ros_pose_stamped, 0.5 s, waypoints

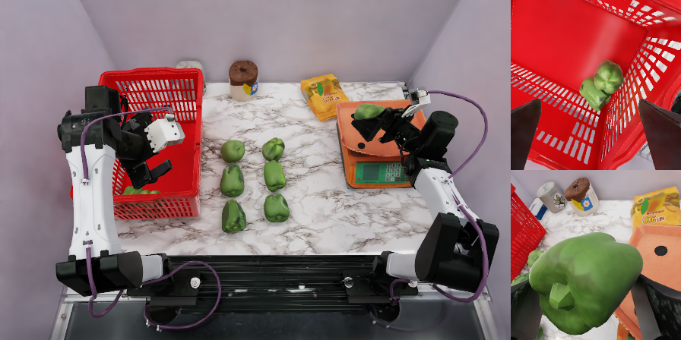R 398 -271 255, 84 52 -11, 45 -80 -40, 86. L 247 310 288, 38 -31 -87, -88 -42 -23, 104. Camera -159 45 959, 49 0 -87, 0 -100 0
right_pose: {position: {x: 0.3977, y: -0.2714, z: 0.2547}, orientation: {x: -0.744, y: -0.054, z: -0.590, w: 0.310}}
right_gripper: {position: 0.0861}
left_pose: {position: {x: 0.2471, y: 0.3103, z: 0.2882}, orientation: {x: 0.803, y: -0.540, z: 0.252, w: 0.026}}
left_gripper: {position: 0.1039}

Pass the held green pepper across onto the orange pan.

right_pose: {position: {x: 0.4847, y: -0.4189, z: 0.2249}, orientation: {x: -0.760, y: 0.107, z: -0.638, w: 0.056}}
right_gripper: {position: 0.0469}
left_pose: {position: {x: 0.2175, y: 0.3811, z: 0.1566}, orientation: {x: 0.935, y: -0.352, z: -0.026, w: 0.026}}
left_gripper: {position: 0.1040}
